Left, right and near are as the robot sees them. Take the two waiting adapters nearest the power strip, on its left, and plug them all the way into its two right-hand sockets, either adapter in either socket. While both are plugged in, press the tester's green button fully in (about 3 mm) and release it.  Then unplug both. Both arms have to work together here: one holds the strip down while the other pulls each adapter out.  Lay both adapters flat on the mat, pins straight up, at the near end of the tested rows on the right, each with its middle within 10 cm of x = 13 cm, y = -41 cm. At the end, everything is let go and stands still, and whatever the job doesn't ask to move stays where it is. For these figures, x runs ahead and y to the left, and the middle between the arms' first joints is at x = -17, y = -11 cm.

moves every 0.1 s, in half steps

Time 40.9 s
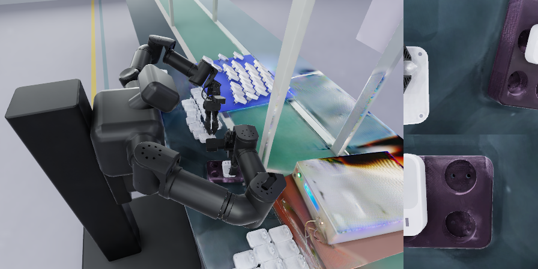C544 R532732437497598521495479598108e534653336 L511731488498586450405483475014e439642543

R498480499528500504500 L509482490478478519490
R498480499526500503500 L512480487478478519490
R499478502527500502500 L511480484478476519490
R499476502529500502500 L511480482478478519490
R498476501528498504500 L509480482477478520490
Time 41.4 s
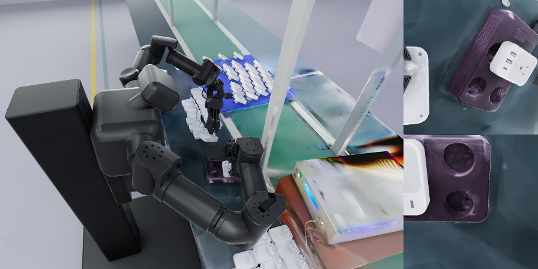C544 R531727439494589546495454589108e529654323 L513726483496572431416460463014e442643543

R498476501526498503500 L512480481477478520490
R499476502526500503500e473512459 L512480481478478519490
R499474502528500504500e472512461 L511480478478478519490
R497476503528500504500 L511480478478476519490
R499476502526500503500 L513480477477476520490
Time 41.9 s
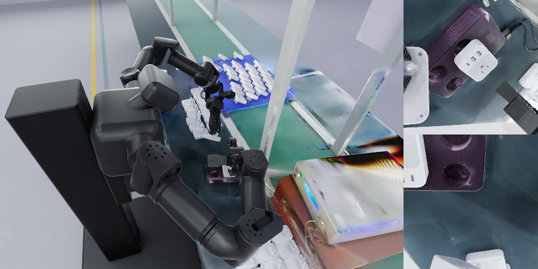C544 R530720441491573567496432573108e523656313 L516720476500554416435437459014e444644542

R499474502526500503500 L511480476477478520490
R501474502526500503500 L511480476478478519490
R499474502526500503500 L512480474478478519490
R499474504526500503500 L511480476477478520490
R499474504526500503500 L511480476477478520490
